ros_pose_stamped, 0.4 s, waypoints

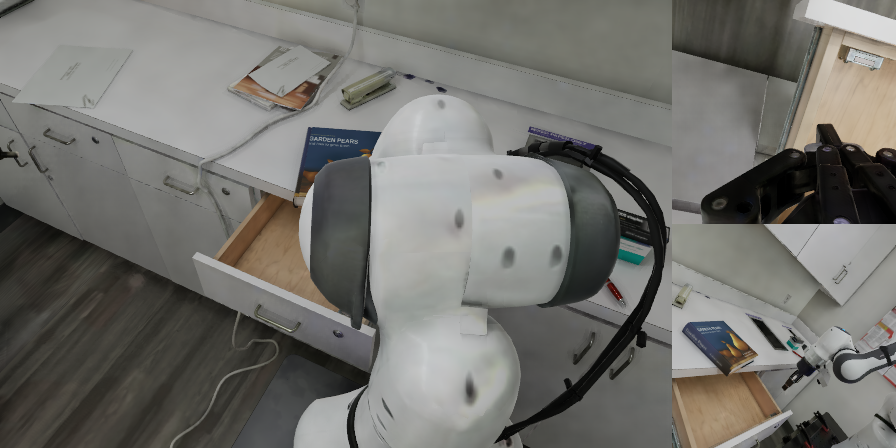R 369 164 12, 4 3 -100, -23 97 2, 0. Camera -200 2 860, 59 27 -76, 42 -91 1
pose: {position: {x: 0.3694, y: 0.1643, z: 0.0119}, orientation: {x: -0.118, y: 0.993, z: 0.012, w: 0.020}}
gripper: {position: 0.0003}

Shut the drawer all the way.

pose: {position: {x: 0.2452, y: 0.2896, z: -0.0042}, orientation: {x: -0.019, y: 1.000, z: 0.001, w: 0.007}}
gripper: {position: 0.0000}
